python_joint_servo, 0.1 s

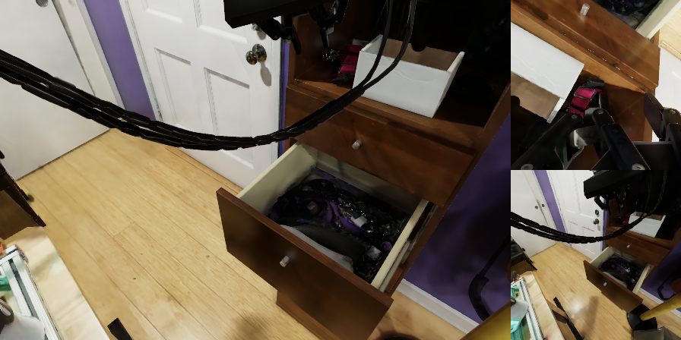R joints -19 -6 0 -112 16 134 -66, 622 -175 114, 50 2 -87, -54 79 -29, 39. Camera 227 -467 316, 48 53 -70, 72 -70 -4
arm.servo_j([-0.332, -0.112, 0.000, -1.956, 0.275, 2.332, -1.143])
arm.gripper.move(0.039)

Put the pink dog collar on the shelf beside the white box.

arm.servo_j([-0.335, -0.153, -0.009, -1.999, 0.292, 2.324, -1.159])
arm.gripper.move(0.079)
